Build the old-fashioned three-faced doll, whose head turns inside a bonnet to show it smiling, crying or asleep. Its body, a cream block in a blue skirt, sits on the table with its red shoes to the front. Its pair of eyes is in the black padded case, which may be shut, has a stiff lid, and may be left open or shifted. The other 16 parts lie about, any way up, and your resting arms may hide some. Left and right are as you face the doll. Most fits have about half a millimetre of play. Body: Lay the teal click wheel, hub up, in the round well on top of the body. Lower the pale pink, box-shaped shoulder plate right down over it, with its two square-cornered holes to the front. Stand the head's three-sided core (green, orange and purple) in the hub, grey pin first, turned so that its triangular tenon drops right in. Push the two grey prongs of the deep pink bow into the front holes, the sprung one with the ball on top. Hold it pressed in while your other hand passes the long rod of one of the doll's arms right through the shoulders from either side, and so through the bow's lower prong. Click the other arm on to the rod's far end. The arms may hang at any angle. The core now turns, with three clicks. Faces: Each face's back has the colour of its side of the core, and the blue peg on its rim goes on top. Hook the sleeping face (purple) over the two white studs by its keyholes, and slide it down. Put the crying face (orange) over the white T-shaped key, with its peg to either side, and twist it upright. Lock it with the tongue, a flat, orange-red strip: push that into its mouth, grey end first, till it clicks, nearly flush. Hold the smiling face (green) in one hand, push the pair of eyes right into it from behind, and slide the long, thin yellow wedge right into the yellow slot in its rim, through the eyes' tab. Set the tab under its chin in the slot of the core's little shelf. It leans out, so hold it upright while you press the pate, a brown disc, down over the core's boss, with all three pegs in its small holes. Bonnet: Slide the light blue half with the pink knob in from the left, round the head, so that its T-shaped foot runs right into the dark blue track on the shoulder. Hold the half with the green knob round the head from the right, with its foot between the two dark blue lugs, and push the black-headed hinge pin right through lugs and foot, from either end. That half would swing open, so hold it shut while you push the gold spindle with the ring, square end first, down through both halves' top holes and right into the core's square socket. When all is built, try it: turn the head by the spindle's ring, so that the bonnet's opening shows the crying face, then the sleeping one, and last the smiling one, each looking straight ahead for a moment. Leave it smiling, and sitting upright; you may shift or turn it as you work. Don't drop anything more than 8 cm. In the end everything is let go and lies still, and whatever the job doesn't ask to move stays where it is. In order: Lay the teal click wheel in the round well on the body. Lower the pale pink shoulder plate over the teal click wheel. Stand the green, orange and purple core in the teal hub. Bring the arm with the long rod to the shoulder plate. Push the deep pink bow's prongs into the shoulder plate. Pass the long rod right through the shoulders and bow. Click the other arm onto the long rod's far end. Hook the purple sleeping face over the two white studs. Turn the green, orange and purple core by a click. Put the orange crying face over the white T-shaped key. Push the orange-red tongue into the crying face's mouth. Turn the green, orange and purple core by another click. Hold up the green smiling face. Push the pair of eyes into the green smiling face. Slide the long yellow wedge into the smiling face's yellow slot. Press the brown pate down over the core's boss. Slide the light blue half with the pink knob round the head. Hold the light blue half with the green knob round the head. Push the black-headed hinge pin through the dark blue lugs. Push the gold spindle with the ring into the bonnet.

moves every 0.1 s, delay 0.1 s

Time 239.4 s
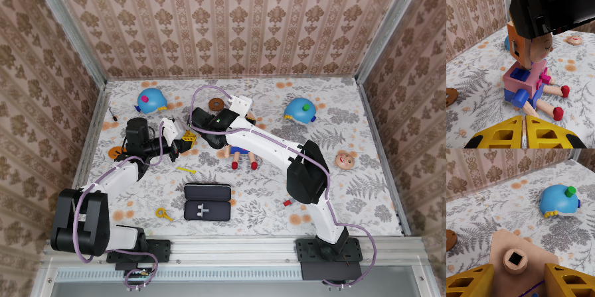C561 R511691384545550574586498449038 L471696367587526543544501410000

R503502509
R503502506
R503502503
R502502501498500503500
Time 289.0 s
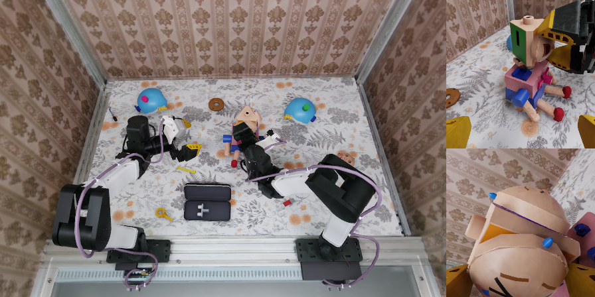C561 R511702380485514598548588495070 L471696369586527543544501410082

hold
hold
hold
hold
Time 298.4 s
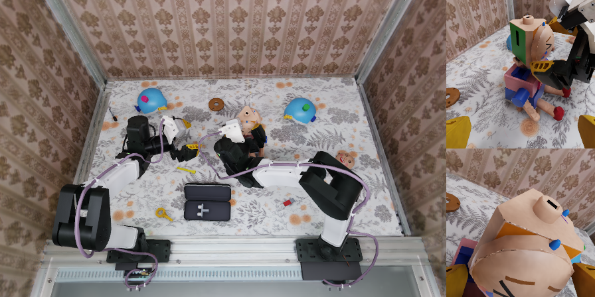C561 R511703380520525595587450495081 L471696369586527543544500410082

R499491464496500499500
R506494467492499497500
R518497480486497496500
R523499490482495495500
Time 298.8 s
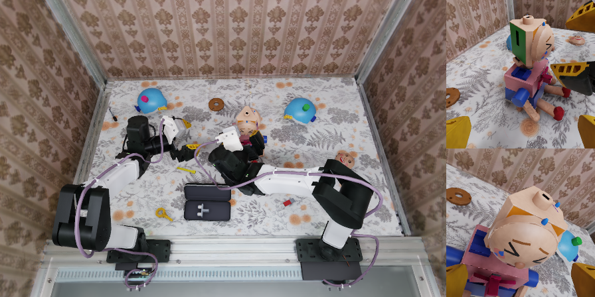C561 R510699370517529594586449500081 L471696369586527543544500410082

R523502496478491496500
R523506498476489496500
R521508497475486497500
R517509495474483498500
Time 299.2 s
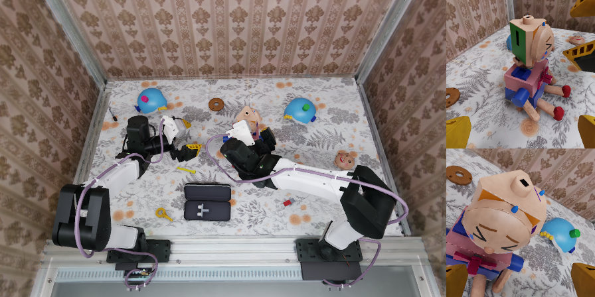C561 R518697369512545588585449515081 L471696369586527543544500410082

R513508495477482500500 L514506499497501502500
R510506495480482501500 L528511498494501503500
R507506494482482502500 L540516498490501505500
R506505494484482504500 L543520499489500506500
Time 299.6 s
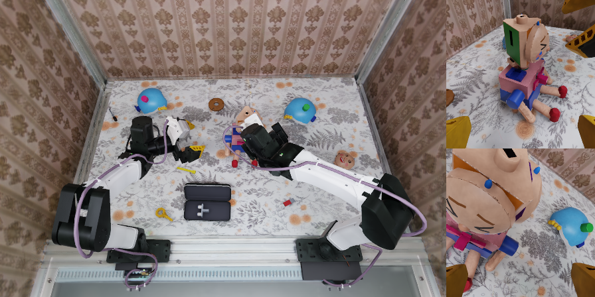C561 R525698370501563578582455536081 L475697367587529540542499409082

R506503495485482506500 L540520503489497507500
R506500495487483507500 L537519504490496507500
R505499495489482508500 L537518502491495507500
R503499495490481510500 L537518501492495507500
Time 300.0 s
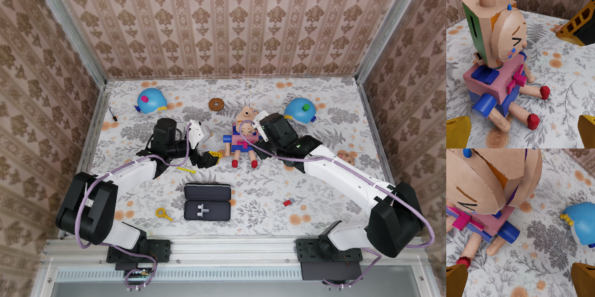C561 R531699369490572568579464549081 L488703364587537534539493408082

R503498495491481511500 L536518499492495507500
R503498494492481512500 L536518497493495508500
R502499493493480513500 L537518495494495508500
R502498493494480513500 L536517493495495508500
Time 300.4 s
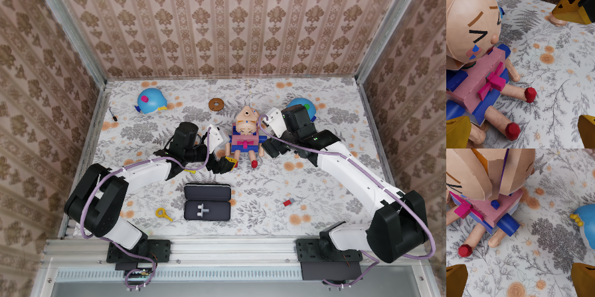C561 R537699370474577559575477562081 L501709360583547530540487409082

R502498493496481514500 L535518491496495508500
R502499492497481515500 L534518489497495508500
R501499492498481516500 L533518489497495508500
R501500491500481517500 L533517486498495508500
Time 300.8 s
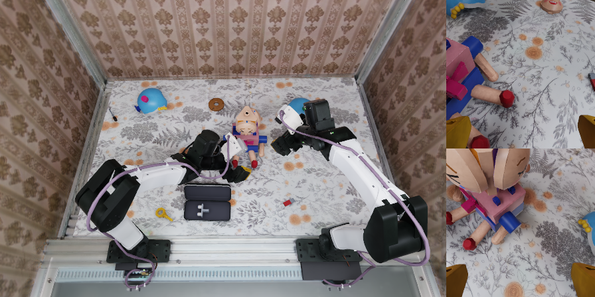C561 R542698371459574552569488571081 L512715353580554527540486409082

R501503490500481518500 L533517485499494508500
R500504490501482518500 L531516484500494508500
R500502492503483518500 L530517482501494508460
R500503493504483519500 L529517481501494508460
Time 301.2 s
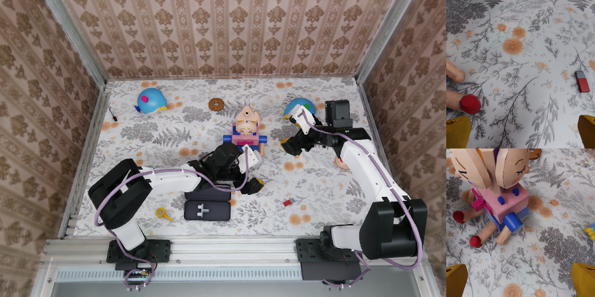C561 R547697370443567548562496578081 L522720344575561525541487409073

R500504495505484519500 L528516480502494507470
R501504497507485519500 L527516478502495507490
R501503498508486519500 L525515477503495506495
R501501498509487518500 L524514478503494506500
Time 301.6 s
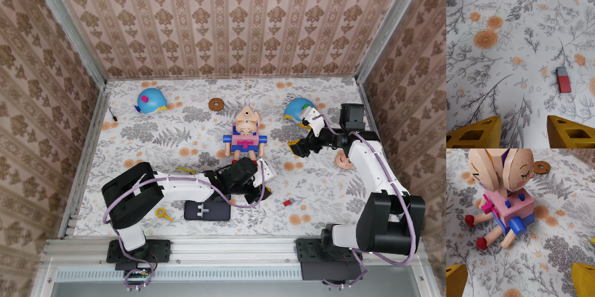C561 R550697369432557545556501583081 L529724335571566525541490409034

R498500498507489515500 L518511487503494504500
R497501497507490513500 L515509491503494503500
R497502497506491513500 L512508493504494503500
R499504498505493512500 L513507491504496503500
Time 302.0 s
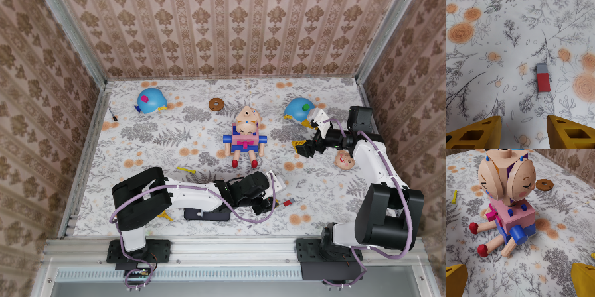C561 R553696369422544544549500587081 L535728327567569527543493410033

R499505498503494511500 L513507490504497502500
R498504498503494510500 L511506494503496502500
R498504497502494509500 L510505496503496502500
R498506497501495509500 L511504497503496501500
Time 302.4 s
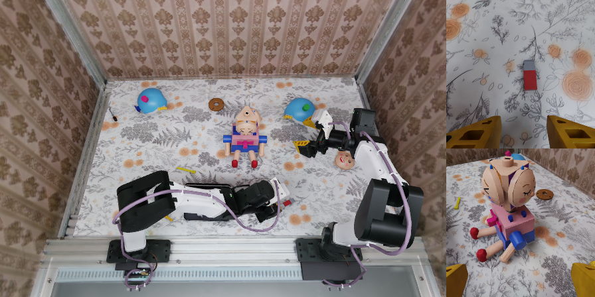C561 R554695370419538544547498588081 L536729323566570528543496410033

R498507496501495508500 L511505496503497501500
R498507497501495508500 L510506496503497502500
R499507497500496508500 L510505496503497501500
R498507497500496507500 L509503499502497501500
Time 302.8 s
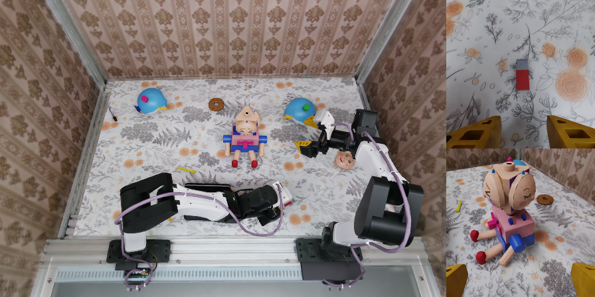C561 R554695370417533544546497589081 L538730320565570529543497410033

R497507496499496507500 L507503501502497501500
R496507497498496506500 L507503503502497501500
R496508497498497506500 L506504503502497501500
R497508497497497505500 L506504503502498501500
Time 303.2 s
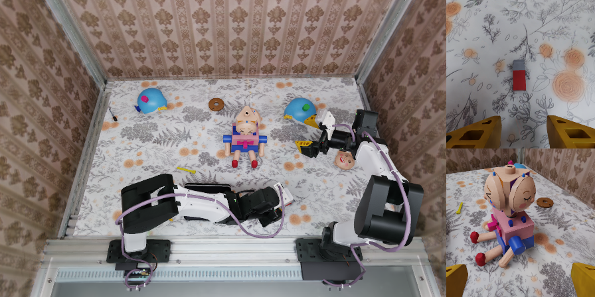C561 R555695370416531544545496589081 L538730320565570530544498410033

R497507497498498504500 L506504502502498501500
R498503498499498503500 L505503501
R499501498 L503501501
hold
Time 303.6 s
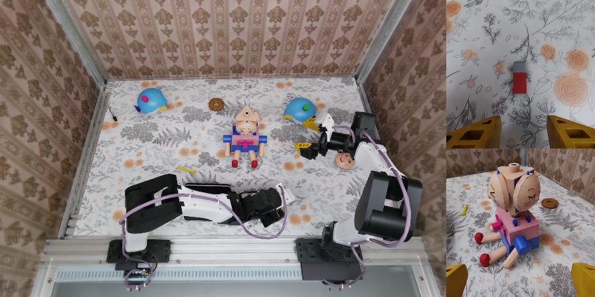C561 R554697369414529541543500590081 L540731320564571531545499411033

hold
hold
hold
hold
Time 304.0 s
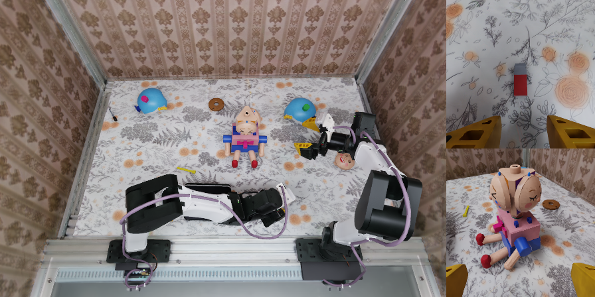C561 R554696369413528541543500590081 L540731320563570532546500411033

hold
hold
L504506505
L509513510
L510515511
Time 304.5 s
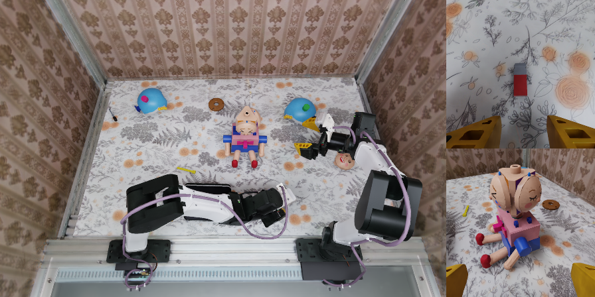C561 R554696369413528541542499591081 L540732321563571532546500411033

L511512510
L512504509500500496500
L515498508501501494500
L515498507501501494500
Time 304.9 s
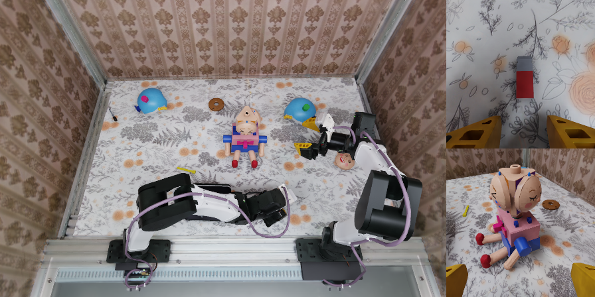C561 R554696369413528541542499591081 L542739322560574532547501412033

L515499507501501494500
L514500507501501495500
L514499507501501495500
L512497507500501495500
